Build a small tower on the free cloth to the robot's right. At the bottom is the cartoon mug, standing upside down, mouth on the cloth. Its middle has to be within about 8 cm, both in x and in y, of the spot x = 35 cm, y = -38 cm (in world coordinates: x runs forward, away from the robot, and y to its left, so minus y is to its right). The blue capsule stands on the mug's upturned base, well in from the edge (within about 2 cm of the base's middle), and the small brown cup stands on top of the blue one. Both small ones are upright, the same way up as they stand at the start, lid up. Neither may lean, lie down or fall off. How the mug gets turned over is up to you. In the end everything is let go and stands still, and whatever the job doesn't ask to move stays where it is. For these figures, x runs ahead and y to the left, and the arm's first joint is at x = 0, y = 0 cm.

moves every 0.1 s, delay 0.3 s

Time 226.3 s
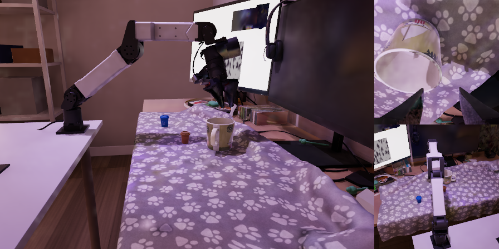C516 R531540450522590464577506563037

hold
hold
R501504498
R502509497
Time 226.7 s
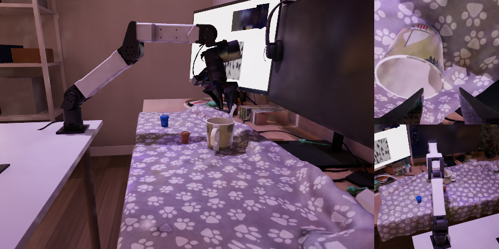C516 R530542450520591464577508563037

R504517494
R506523491
R507526489500501500500
R508525490
R505517494
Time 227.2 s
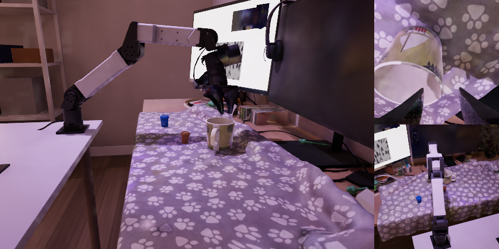C516 R531546449520591463577508563037

R504509497
R502503499501500499463
R501503500501500500463
R501502500501500500477
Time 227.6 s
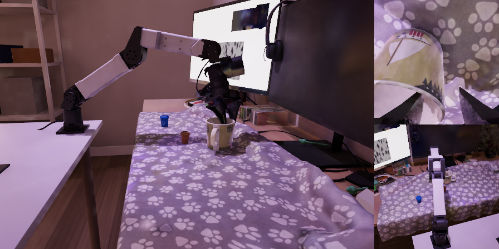C516 R533554446519591463578509562037

hold
hold
hold
R499494499501502499496
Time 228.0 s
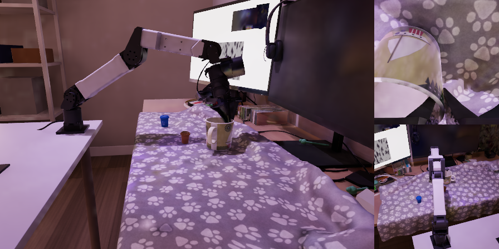C516 R534554446520591463578508562005

R498487499503504498496
R494479497507509496496
R492471494509513493496
R490469490510517491496
R489468488511518490496
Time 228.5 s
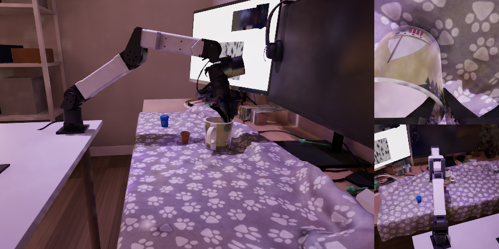C516 R533554446519592467579506561005

R486475489512518490496
R485478489512518490496
R486478489512518489496
R488479488512517488496
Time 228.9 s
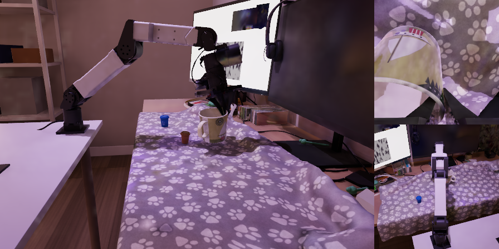C516 R528546443521595477589491544005

R487481488513517488496
R487483487513518488496
R487484488513518487496
R487484489513517487496
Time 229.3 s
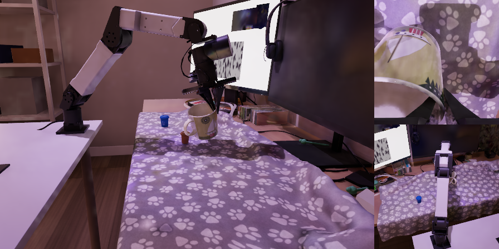C516 R521542439525596487595478521005

R488485489513517487496
R488486489513517487496
R488487489513517487496
R489488489514517487496
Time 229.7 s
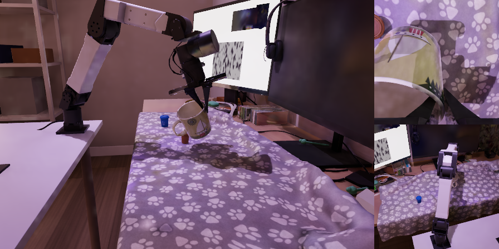C516 R513540433532594495594467495005

R489488489514517486496
R489489489514517486496
R490489490514517486496
R491489490514516485496
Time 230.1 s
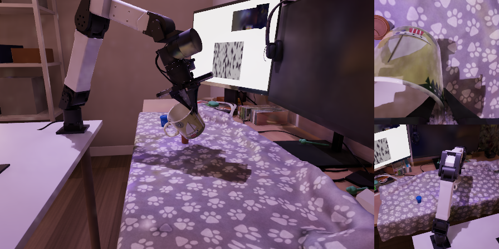C516 R505540428541591501587461469005

R491490490514516485496
R491490489514516485496
R491491490514516485496
R492491490514516485496
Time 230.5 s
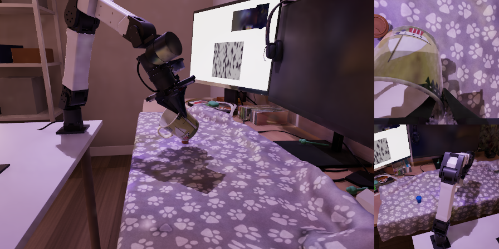C516 R497541423551586504573460444005

R493492490514516485496
R493492490514515484496
R493494490514515484496
R494494490513515484496
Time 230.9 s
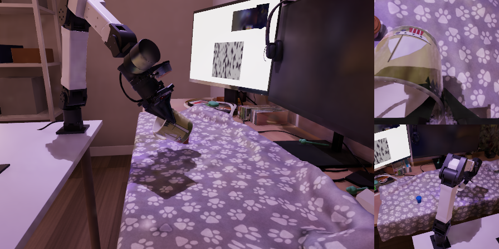C516 R490544418560580505553464424005

R495495491513515484496
R496495491513515484496
R497497491513515484496
R498498491513515483496
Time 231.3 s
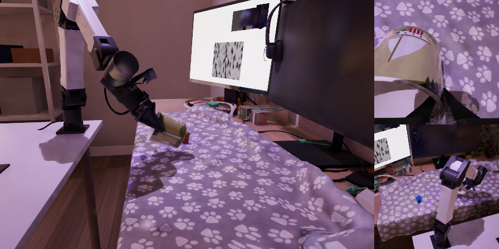C516 R484548414569572502531473409005

R500501492512514484496
R502501494511512485496
R505495496507508487496
R505495496505506489496
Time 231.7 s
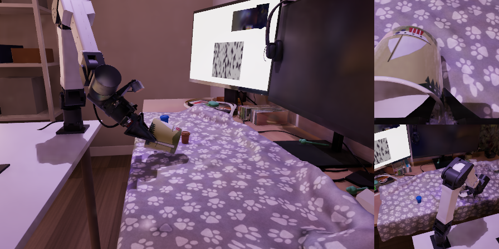C516 R479554410576564496506486401005

R504497496503505492496
R503499497502504493496
R502500497502504495496
R501501496502504496496
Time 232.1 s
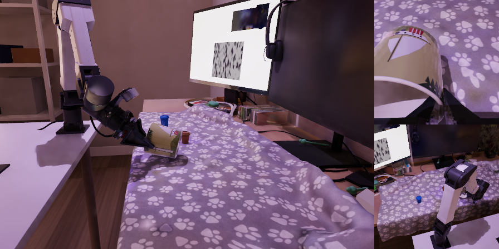C516 R478557409582557493493497400005

R501501496501504498496
R500502497500503499496
R499505496500503499496
R499505496
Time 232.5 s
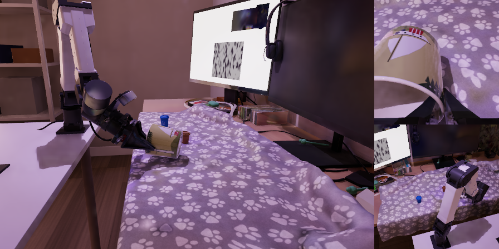C516 R478558409585552492490501401005

R499504497499503501496
R498503496499503502496
R498503496499503502496
R498503496499503502496
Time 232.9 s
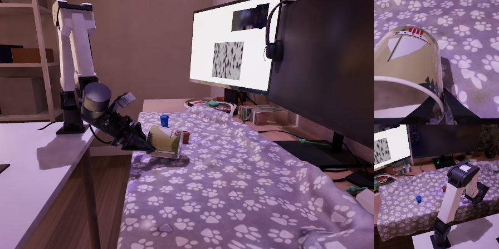C516 R479559409586550492490502401005

R498503496499503502496
R498503496499503502496
R498503496499503502496
R498503496499503502496
R497503496499503502496
R497503496499502502496
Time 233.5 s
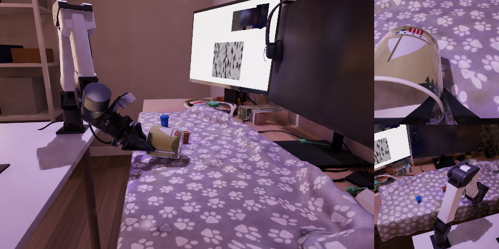C516 R479559409586550492489502401005

R498502497
R498502497
R498502497
R498502497
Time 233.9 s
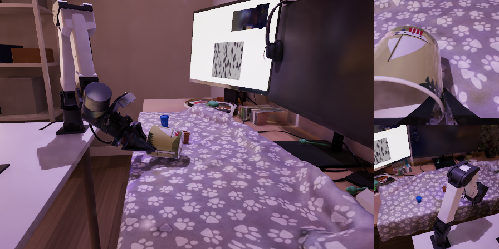C516 R479559409586550491489502401005

R498502497
R498502497
R498502498
R498502497
R498502497
R498502498
R498502497499502501522
R499502498499502501522
R503496504501497498515
R510487512502492493500
R510488513503492493500
R508490511502493494500
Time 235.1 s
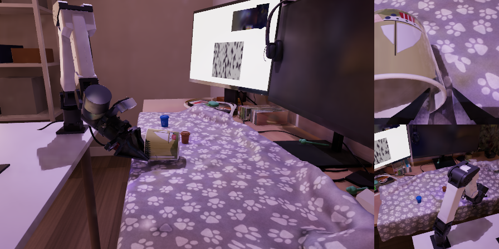C516 R476563405580557482480498402024

R506493508502495496500
R497491506501497497500
R488489505
R479483505502499503506
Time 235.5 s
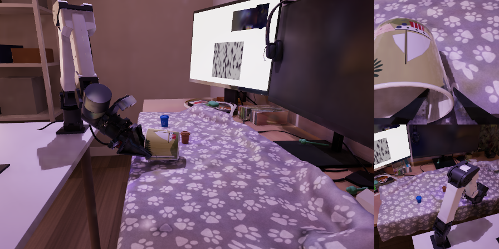C516 R477561407583553487484501401025

R474479506502499507506
R482478507504499513515
R491481508505500518512
R498483508506501522518
